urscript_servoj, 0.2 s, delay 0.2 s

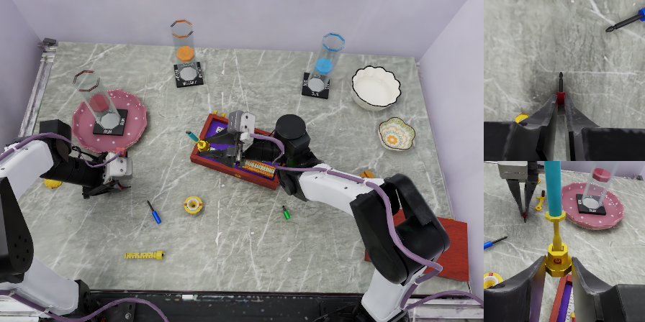R joints 32 112 57 50 -53 -13, 347 61 153, 10 99 -4, 98 -9 16, 26. L joints 12 102 57 -48 40 94, 294 285 18, 10 -63 -77, -99 -16 1, 8. Camera 11 12 851, 40 -4 -92, 1 -100 5
servoj([0.5563, 1.9494, 0.9927, 0.8731, -0.9178, -0.2260]) # right
rq_move(181) # right
servoj([0.2172, 1.7849, 0.9955, -0.8390, 0.6917, 1.6393]) # left
rq_move(233) # left

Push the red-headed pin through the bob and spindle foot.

rq_move(223) # right
servoj([0.1464, 1.6836, 1.1806, -1.0705, 0.7364, 1.6071]) # left
rq_move(255) # left
